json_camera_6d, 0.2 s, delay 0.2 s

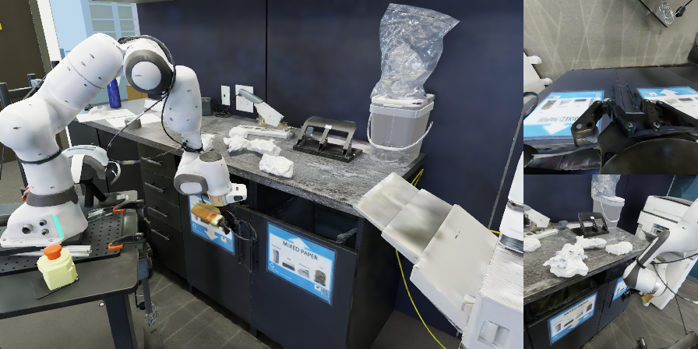R -111 222 1294, 16 82 56, -75 -27 61, 48. Camera 493, 0 -92 -39
{"arm": {"position": [-0.111, 0.222, 1.294], "rotation": [-0.646, 0.510, -0.568, -0.748, -0.271, 0.606], "gripper": 0.048}}

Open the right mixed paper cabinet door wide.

{"arm": {"position": [-0.086, 0.260, 1.324], "rotation": [-0.608, 0.574, -0.549, -0.769, -0.255, 0.586], "gripper": 0.048}}
